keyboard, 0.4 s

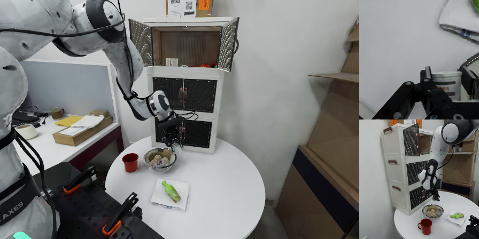R 2 477 685, 39 85 -35, -91 30 -28, 44. Camera 625, 1 39 92, 100 -2 0

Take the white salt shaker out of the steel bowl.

> d29 f2 s10 i8 q3 j14 x40
